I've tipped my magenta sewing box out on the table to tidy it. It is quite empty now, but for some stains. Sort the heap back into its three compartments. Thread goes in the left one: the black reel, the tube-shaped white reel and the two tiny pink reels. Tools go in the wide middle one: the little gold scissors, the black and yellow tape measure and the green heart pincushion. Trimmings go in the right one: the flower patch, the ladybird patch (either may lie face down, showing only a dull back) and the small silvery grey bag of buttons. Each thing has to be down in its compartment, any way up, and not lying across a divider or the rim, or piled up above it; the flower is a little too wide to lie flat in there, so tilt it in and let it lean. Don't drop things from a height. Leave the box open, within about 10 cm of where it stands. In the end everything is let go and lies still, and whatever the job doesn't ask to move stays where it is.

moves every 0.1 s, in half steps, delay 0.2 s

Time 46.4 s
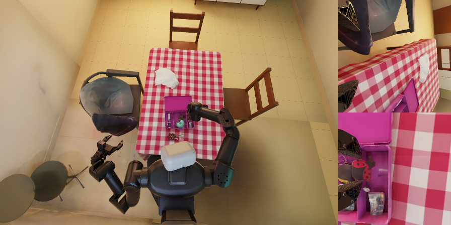C571 R553830359499600501505501400046e593715304 L400790303531558575593499462093e434771194

R500526498
R500510498
hold
hold
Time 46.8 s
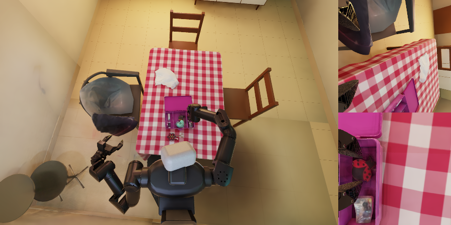C571 R553836358500600500504500400046e591719305 L400790303531558575593499462093e434771194

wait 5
R500502500500500500514
R500500500500500500506
R500466500
R500434500
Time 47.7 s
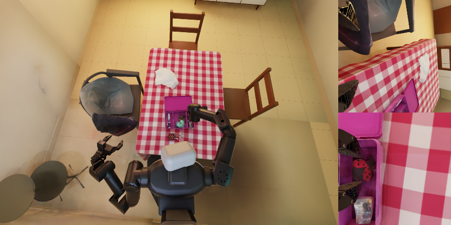C571 R553837358500600500505500400053e591718305 L400790303531558575593499462093e434771194

R480414487502506500500
R458412466502514502500
R422444437501520504500
R408476423500528502500
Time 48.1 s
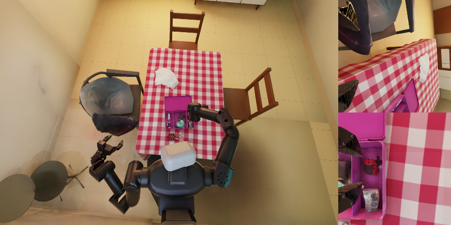C571 R550823354501600500500500400052e592714305 L400790303531558575593499462093e434771194

R393496405498528502500
R391498405499528504500
R391504405499528506500
R391512405497530507500e435572498
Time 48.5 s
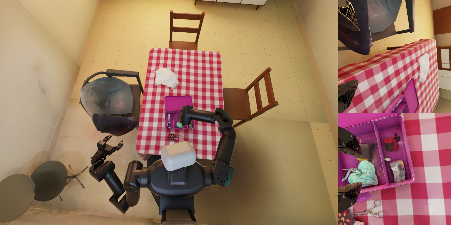C571 R533820338502600502478502403052e586719306 L400790303531558575593499462093e434771194

R394518401496534503500e437540499
R387522394496538501500e437524501
R405522403498536498500e446518502
R429522418497530494500e457520498
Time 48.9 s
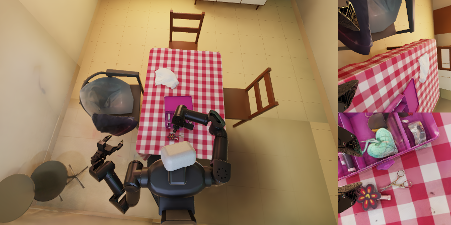C571 R510823320497600501458500409052e576730306 L400790303531558575593499462093e434771194

R475516455497512494500
R499506490
hold
hold
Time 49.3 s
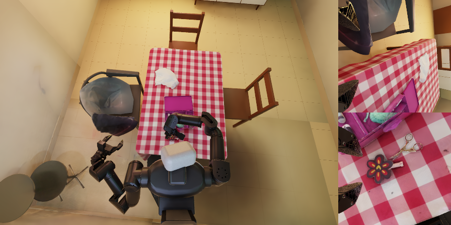C571 R504825312500600500450500414052e571732305 L400790303531558575593499462093e434771194

hold
R515522492500506500535
R528546484500512500535
R529566477498510500527
R521570481498508500510
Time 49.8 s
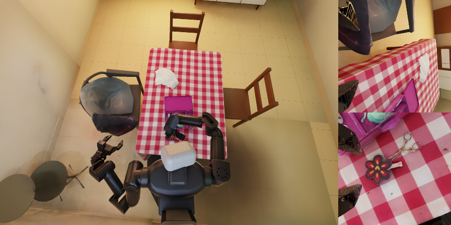C571 R507829311500600501446501416077e573735304 L400790303531558575593499462093e434771194

R512556486
R507544493
R500522498
R497508496e497514494
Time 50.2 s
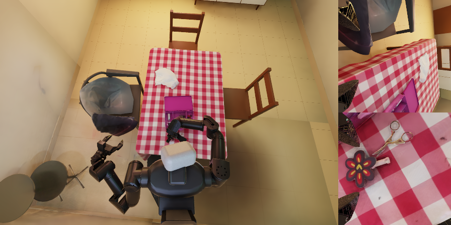C571 R510841309500600500443500418087e576741301 L400790303531558575593499462093e434771194

Re499510496
hold
hold
hold
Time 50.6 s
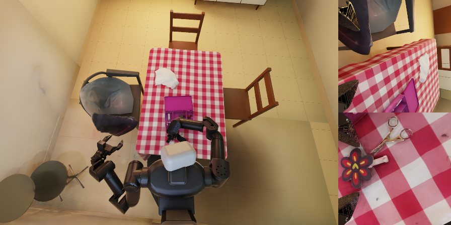C571 R509842308500600500443500418087e576743301 L400790303531558575593499462093e434771194

R500498502500500500471
R500498502500500500471
R500498502500500500477
R500500500500500500483
